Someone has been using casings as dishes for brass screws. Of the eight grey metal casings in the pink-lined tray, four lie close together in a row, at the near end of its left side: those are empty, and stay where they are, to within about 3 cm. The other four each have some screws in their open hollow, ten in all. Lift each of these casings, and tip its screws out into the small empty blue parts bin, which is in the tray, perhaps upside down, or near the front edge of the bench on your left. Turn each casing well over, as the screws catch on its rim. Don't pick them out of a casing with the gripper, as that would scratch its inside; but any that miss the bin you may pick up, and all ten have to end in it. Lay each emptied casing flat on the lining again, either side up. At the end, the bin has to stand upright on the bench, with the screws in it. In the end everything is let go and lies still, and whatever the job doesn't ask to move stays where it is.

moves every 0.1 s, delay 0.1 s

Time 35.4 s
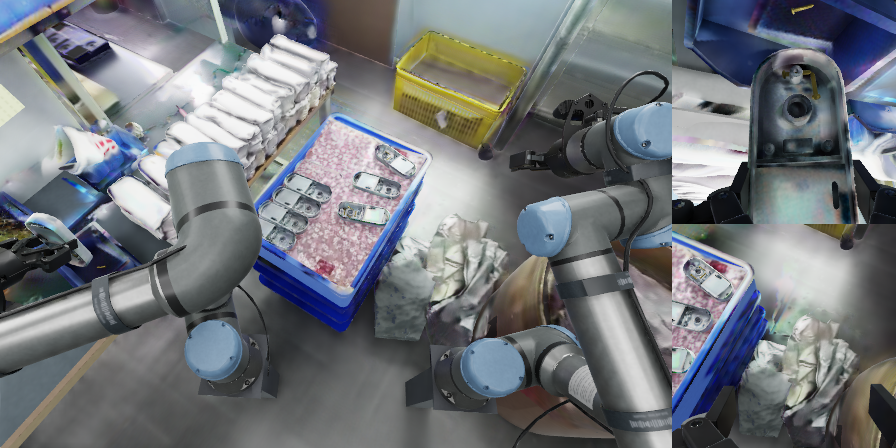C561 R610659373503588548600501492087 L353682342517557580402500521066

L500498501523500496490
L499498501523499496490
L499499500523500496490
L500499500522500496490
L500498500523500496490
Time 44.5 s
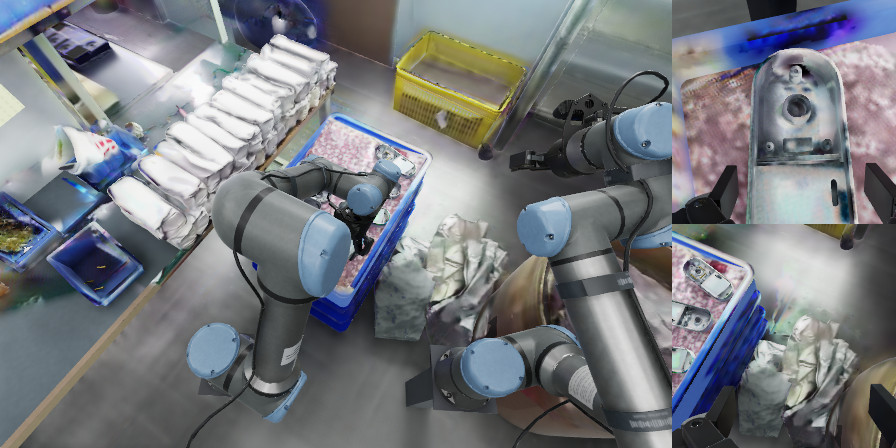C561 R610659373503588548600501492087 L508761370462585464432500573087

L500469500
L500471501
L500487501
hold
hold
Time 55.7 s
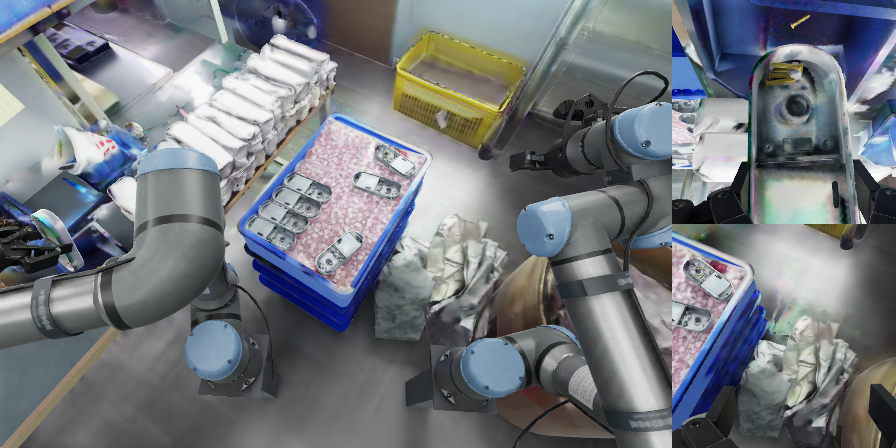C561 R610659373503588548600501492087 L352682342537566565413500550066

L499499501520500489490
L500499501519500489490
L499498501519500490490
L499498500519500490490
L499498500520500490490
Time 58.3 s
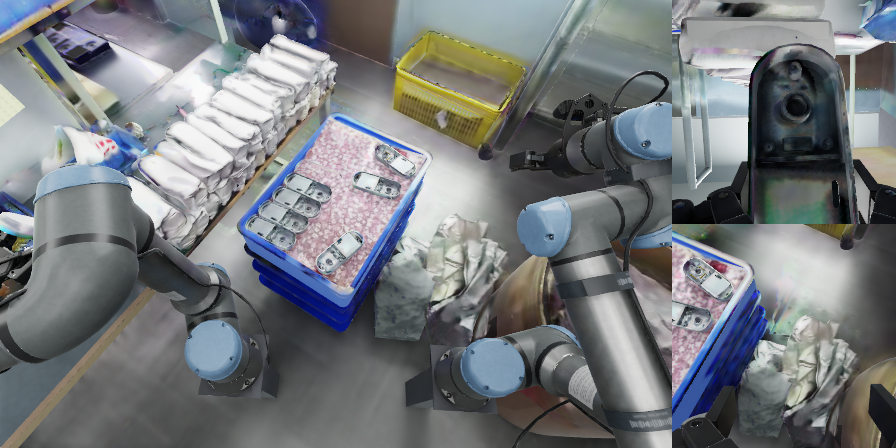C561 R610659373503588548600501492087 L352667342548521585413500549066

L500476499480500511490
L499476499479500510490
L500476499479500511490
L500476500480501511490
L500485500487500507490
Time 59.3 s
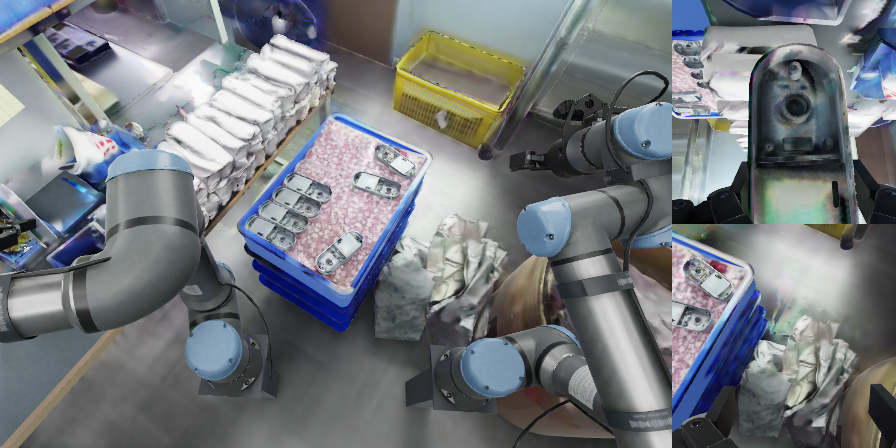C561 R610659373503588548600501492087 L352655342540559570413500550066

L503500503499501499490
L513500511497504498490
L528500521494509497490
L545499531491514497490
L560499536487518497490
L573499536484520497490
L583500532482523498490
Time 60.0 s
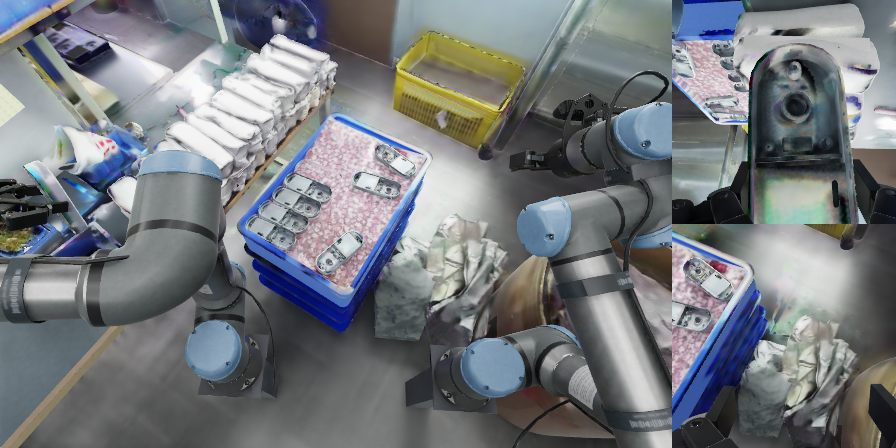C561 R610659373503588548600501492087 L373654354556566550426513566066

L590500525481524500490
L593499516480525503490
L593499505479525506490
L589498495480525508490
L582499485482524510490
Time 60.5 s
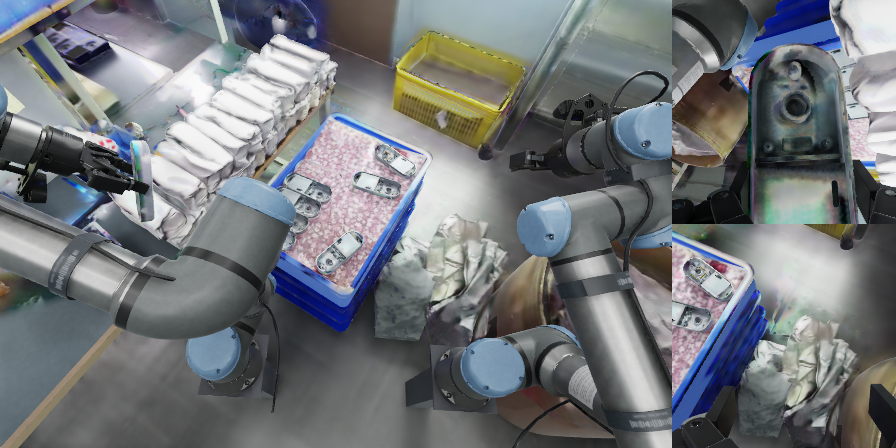C561 R610659373503588548600501492087 L414654360562578503454533582066

L573498478484522512490
L563498474486520514490
L552497473489518514490
L541497473492516513490
L531497476494513511490
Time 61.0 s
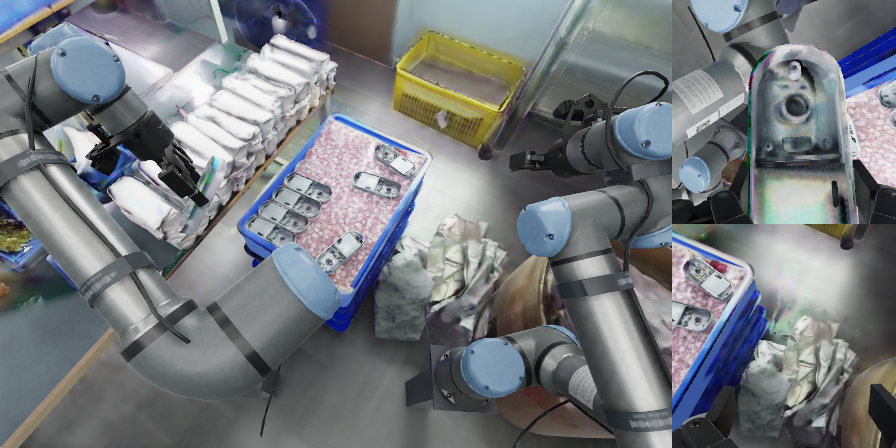C561 R610659373503588548600501492087 L442653348541586471472542586066

L521498481496510509490
L512499488498506506490
L505500494499503503490
hold
hold
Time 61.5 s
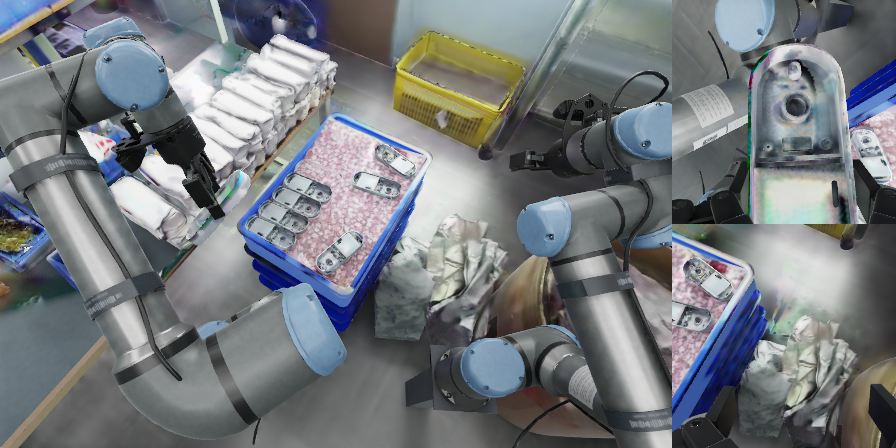C561 R610659373503588548600501492087 L447652343530589464476543587066

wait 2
L499502503
L495507510499502502490
L491514522499505505490
L488523535498508508490
L490531547498510510490
L495540558499511512490
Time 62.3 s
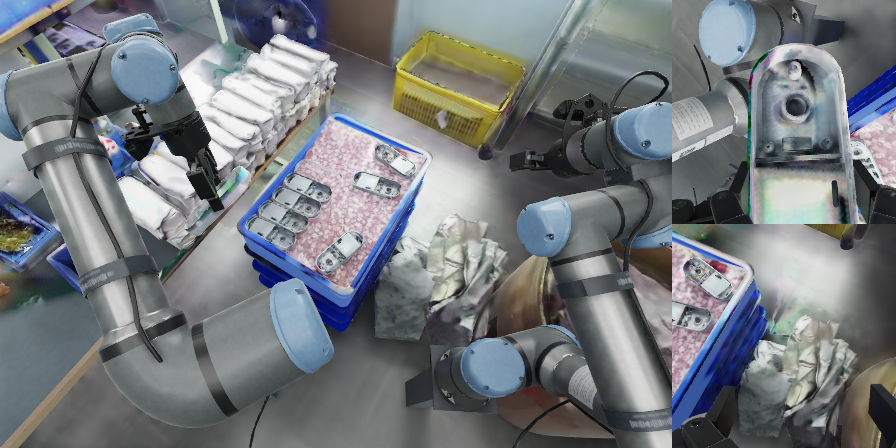C561 R610659373503588548600501492087 L444659354519590461480543588066

L504549567500513514490
L515558575501514516490
L530566579503515517490
L546572578505516517490
L562577573508516517490
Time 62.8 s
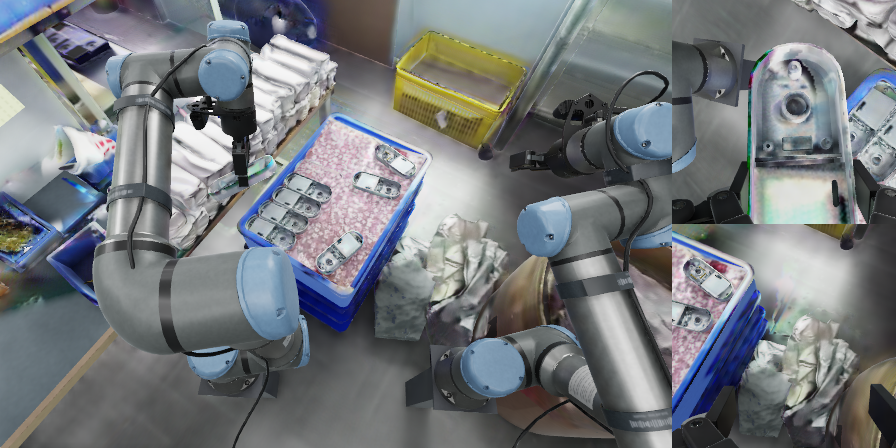C561 R610659373503588548600501492087 L454685387488592463490536593066

L575582564509516516490
L586584553511515515490
L593583539512515513490
L596581525513514511490
L593576511513513509490
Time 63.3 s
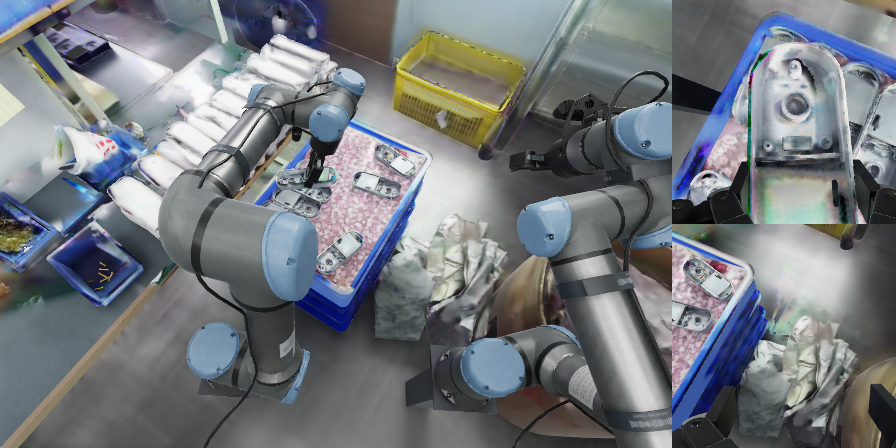C561 R610659373503588548600501492087 L492722408462591486507518598066

L586570501513511507490
L575560493512510505490
L561550490510508504490
L545537489507506503490
L527523492504504501490
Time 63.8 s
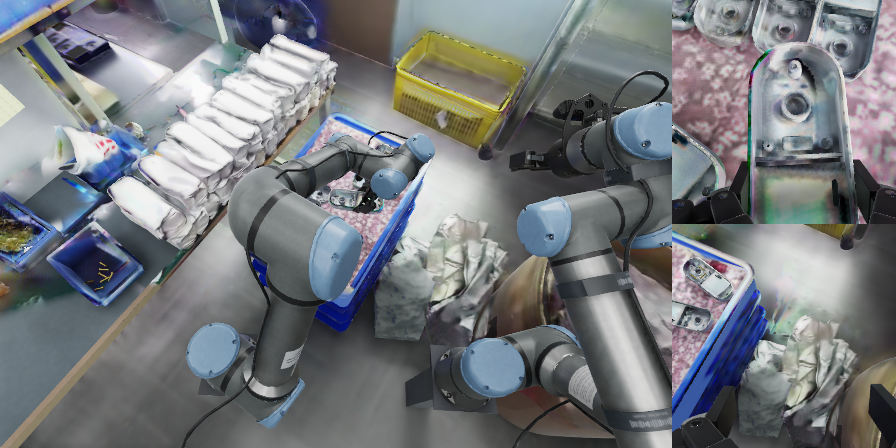C561 R610659373503588548600501492087 L524749405454588508521502598066

L512509497
L503503499
hold
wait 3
L501506501
L500512501
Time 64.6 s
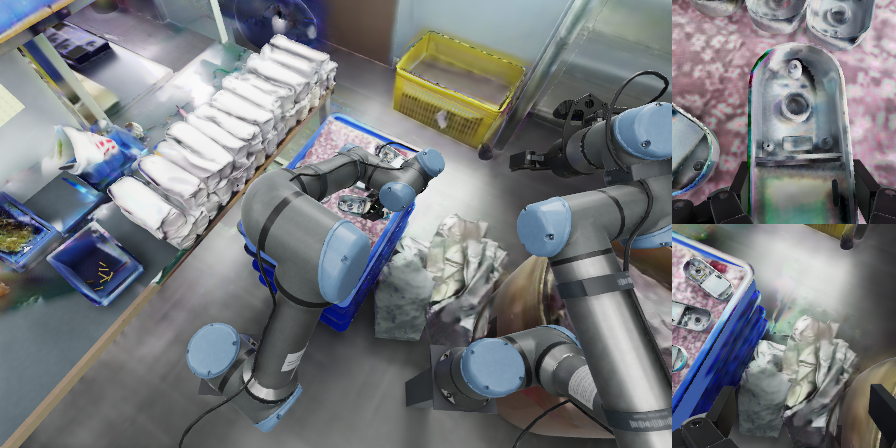C561 R610659373503588548600501492087 L528751404454588510523500597066

L500516500
L499516499
L500515500
L500515500
L500513500
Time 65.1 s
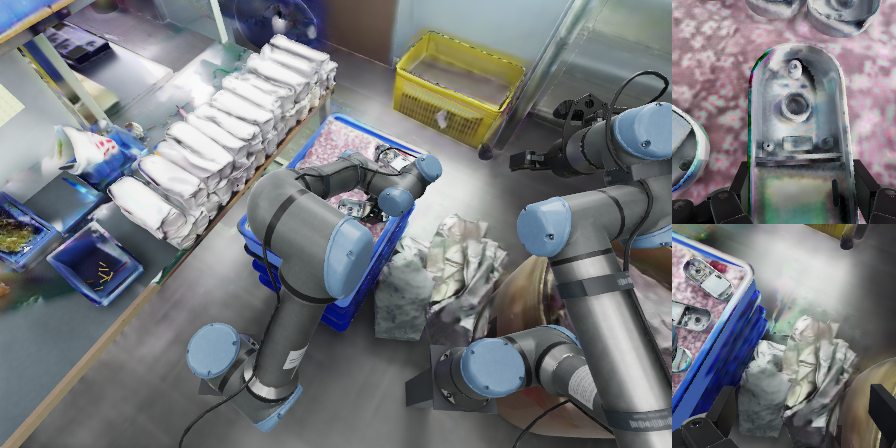C561 R610659373503588548600501492087 L528758404455588511523500597066

L499510499
L500507500
L500504500500500501521
L500502500500500501521
L500500500500499500521
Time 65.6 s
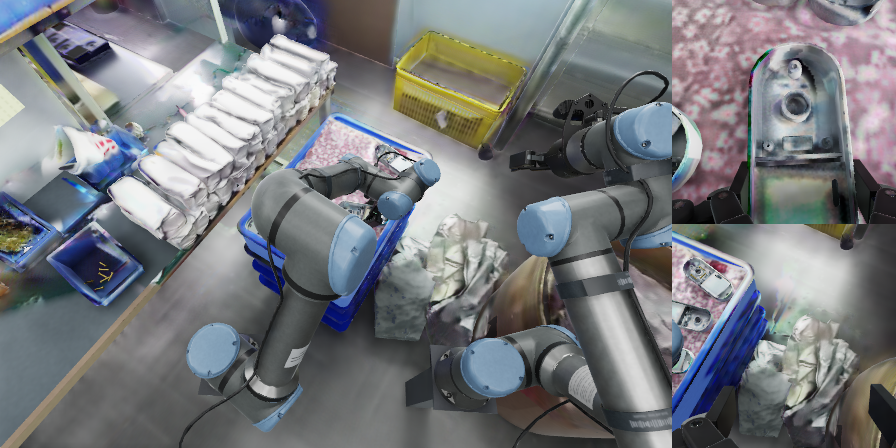C561 R610659373503588548600501492087 L528761404454588511523500597072

L499500500500499500516
L499484500
L499468500
L500470500
L501486501
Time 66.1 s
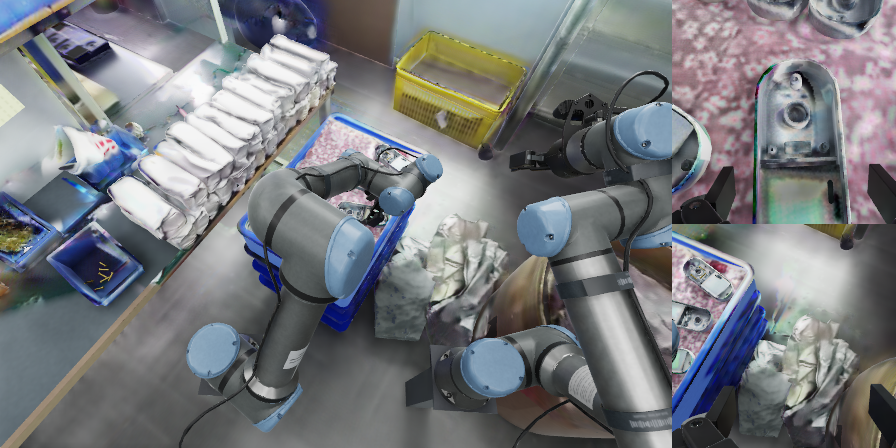C561 R610659373503588548600501492087 L527754404454588510522501597087

L500498500
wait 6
L503500506501502500500
L510499522502506502500
L520498545504511504500
L529499564505516507500
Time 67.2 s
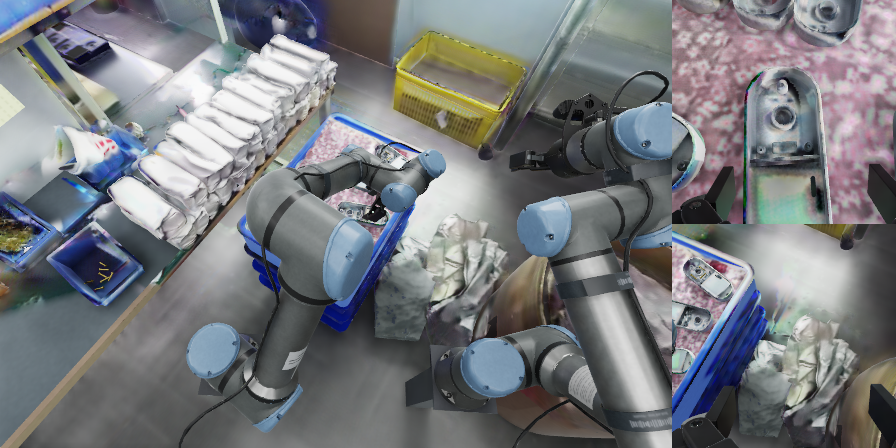C561 R610659373503588548600501492087 L531752411453587515528498596087

L535499576506519510500
L539498581507521512500
L540498581507521514500
L539499575507520514500
L536500565506518514500
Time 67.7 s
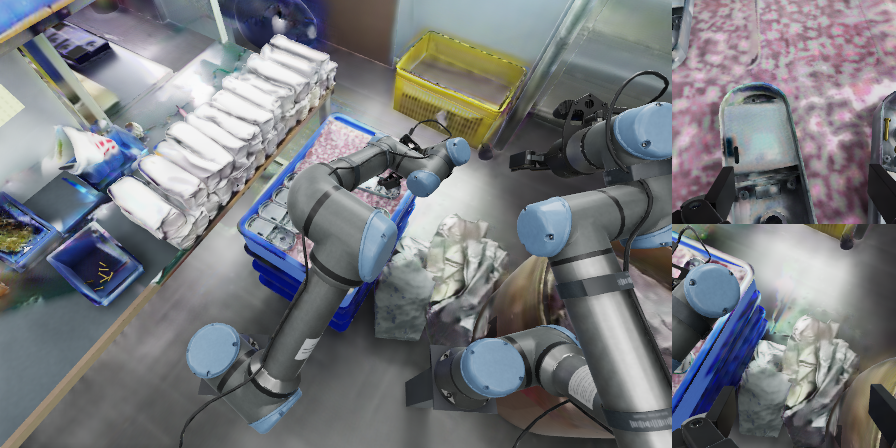C561 R610659373503588548600501492087 L549751445447575540557496582087

L530501552505514513500
L523501538504511511500
L514502523502506507500
L506502509501503503500
L501503502
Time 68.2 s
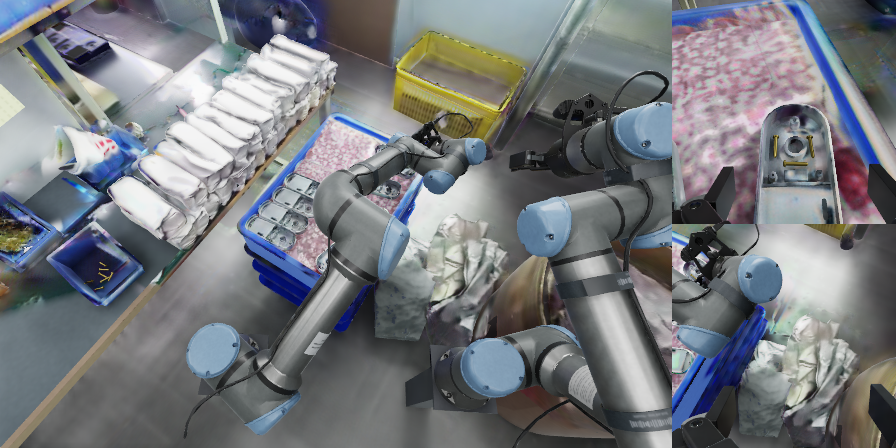C561 R610659373503588548600501492087 L559750461445564553569500573087

L500503500
hold
hold
L500503500
L500502500
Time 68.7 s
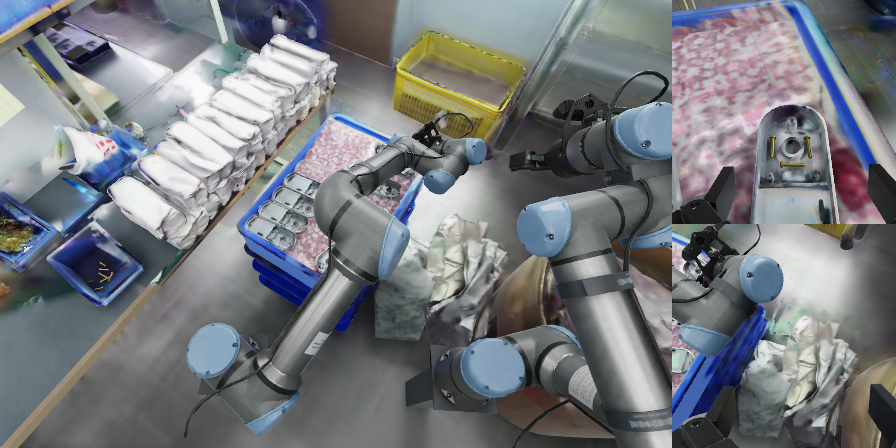C561 R610659373503588548600501492087 L558750461444564553569500572087

hold
hold
hold
L500506500
L499512500
L499517500
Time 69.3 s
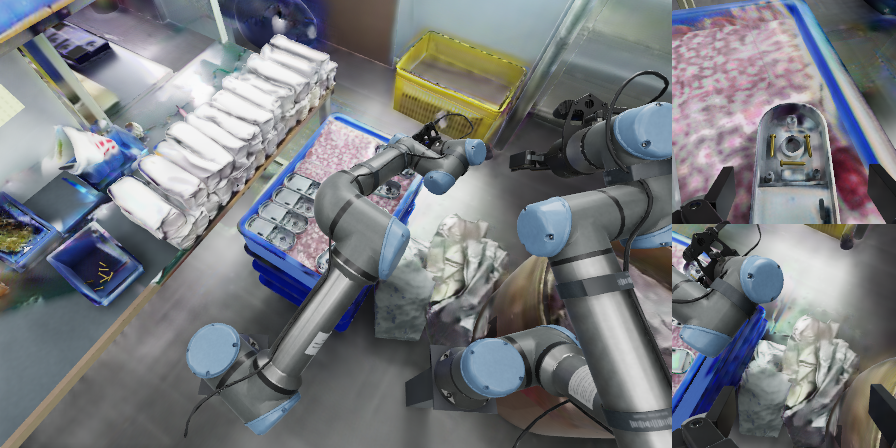C561 R610659373503588548600501492087 L559752461445564553569500572087

L498518499
L498517500
L498515500
L498513500
L498509500
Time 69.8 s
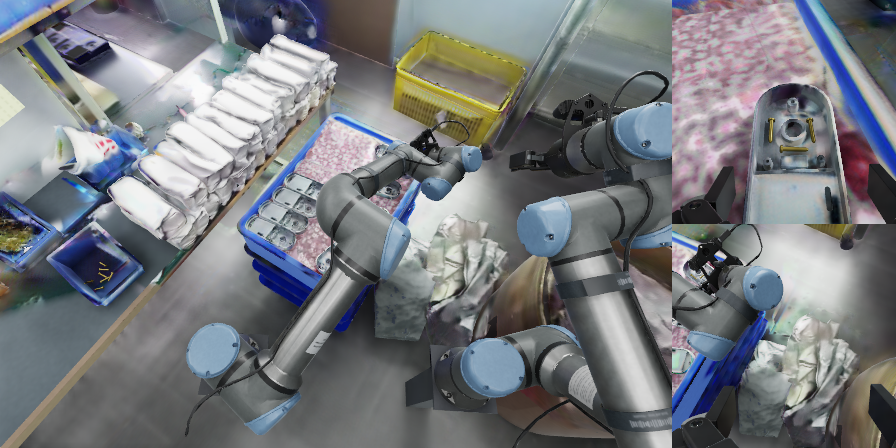C561 R610659373503588548600501492087 L558759461445564553569500572087

L498508500500501500488
L499507501500501500488
L499505500500500500460
L499502500500500500460
L499500500500500500461
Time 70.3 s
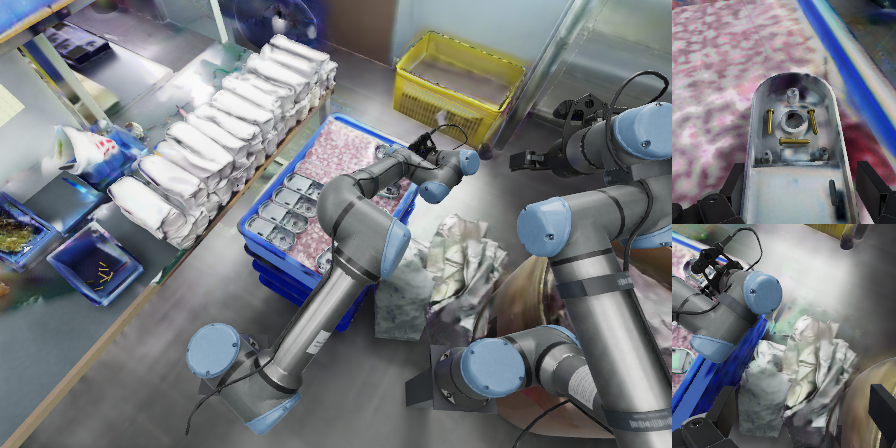C561 R610659373503588548600501492087 L558761461445564553569500572066

L499500500500500500470
L499500500499499500470
L499500500499499500470
L500484500
L500468500
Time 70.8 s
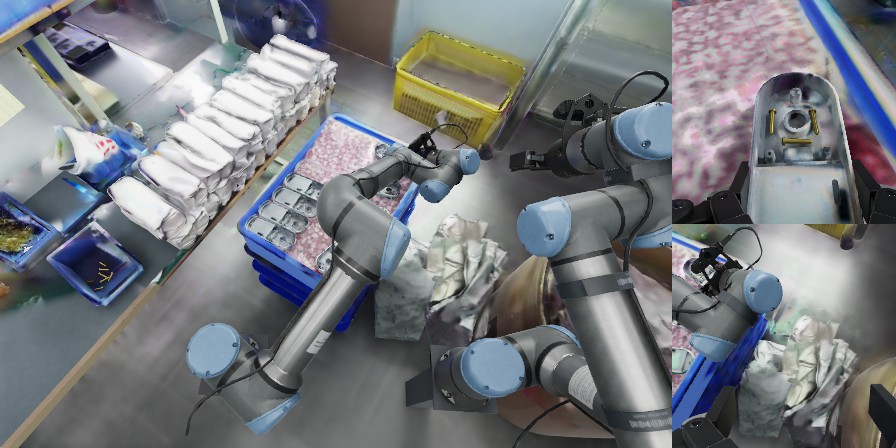C561 R610659373503588548600501492087 L558761461445564553569501572066

L500470500
L500483501
L500497501
L500497501
L500497501
L500497500
L500497500
L500498500
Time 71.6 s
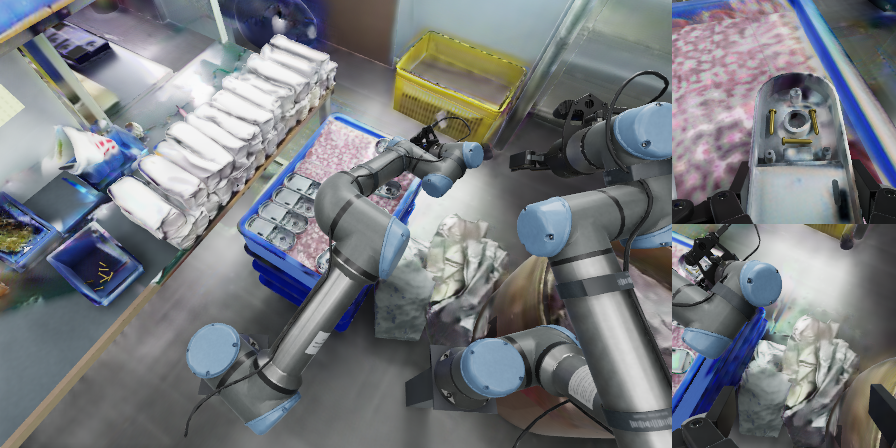C561 R610659373503588548600501492087 L558754461444564553569501572066

hold
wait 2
L495491502
L481468508502497500490
L458436514504494500490
L434403516505490499490
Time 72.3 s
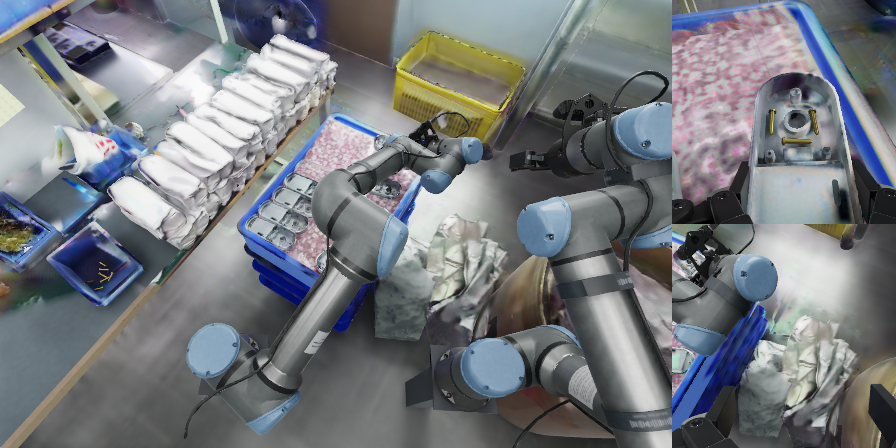C561 R610659373503588548600501492087 L552744464443563552567499574066

L412379512506488499490
L437415506504491499490
L426408499505490500490
L410394488506488500490
L418405488505489501490
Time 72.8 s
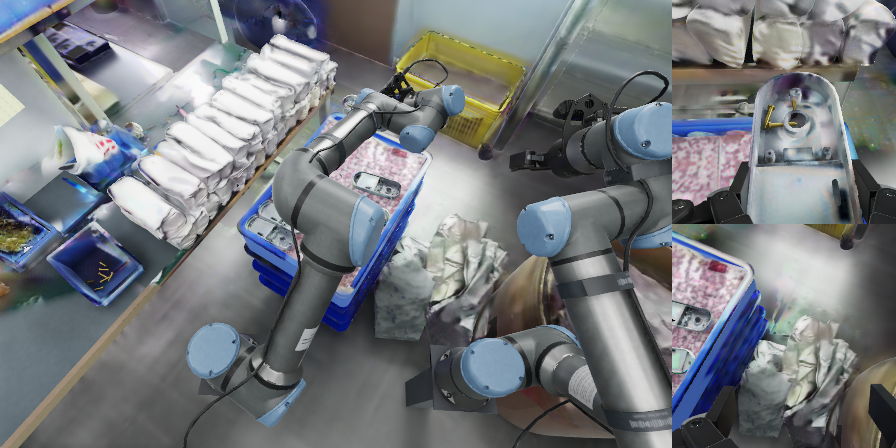C561 R610659373503588548600501492087 L516697467435560547553491584066

L416405476506488500490
L407403462506487501490
L416413465506489500490
L422421457505490501490
L421426447505489501490
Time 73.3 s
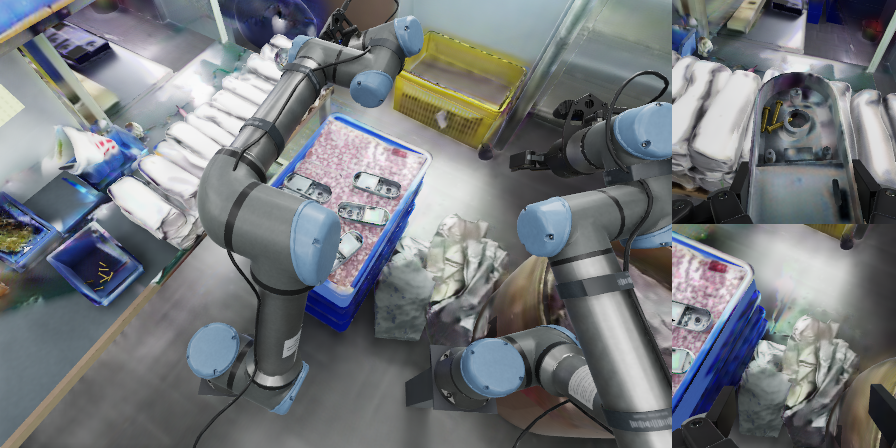C561 R610659373503588548600501492087 L481659455428556541539484591066

L429434451504490501490
L442446451504491501490
L449455453503492501490
L440448442505490501490
L464469462503494501490
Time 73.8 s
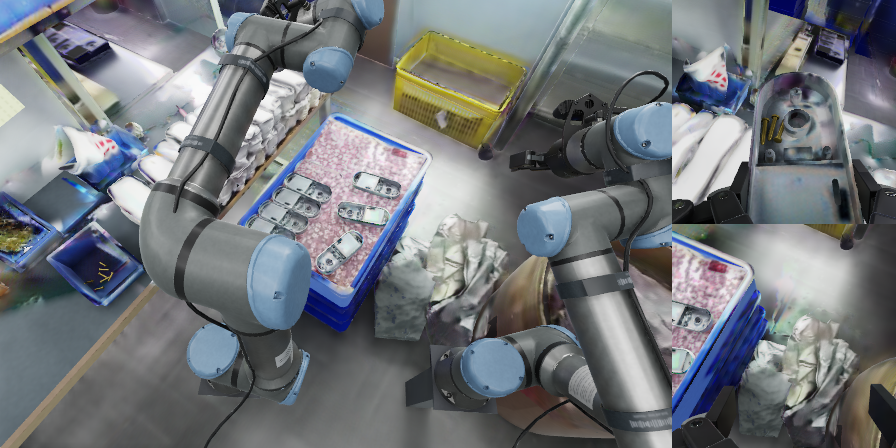C561 R610659373503588548600501492087 L449629431421552533524477594066

L485488483
L497498497
L500502501
L500502501
L500502501
L500502501
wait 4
L497501500500500499490
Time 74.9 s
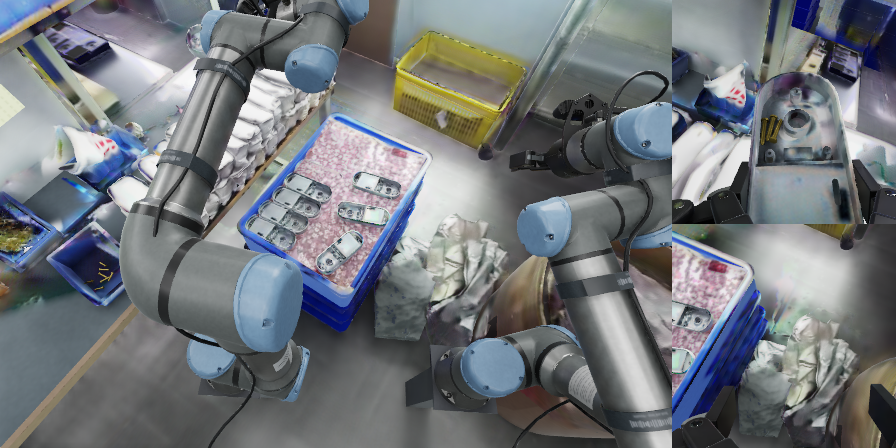C561 R610659373503588548600501492087 L445626427420552531522476595066

L488505498499498498490
L474511494499494495490
L459517489498491493490
L447522483498488490490
L438527478497486488490
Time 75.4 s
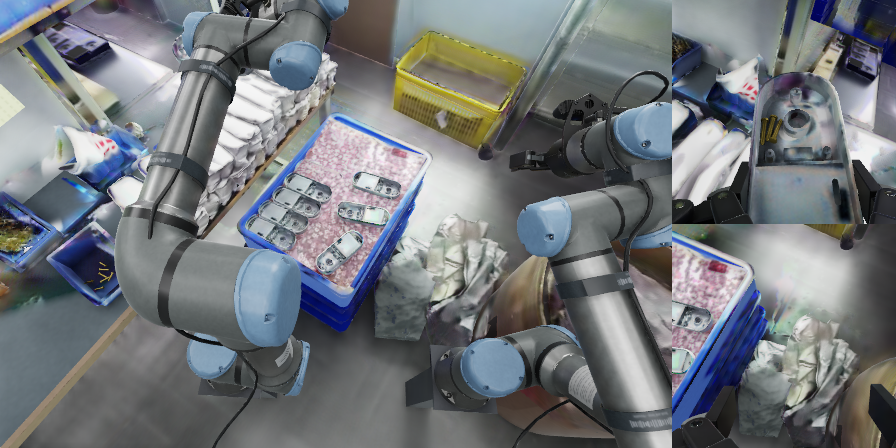C561 R610659373503588548600501492087 L432632424422559522511478597066

L431530471498482486490
L426535464499480485490
L425537456500478483490
L427539449502477481490
L431539443503475480490
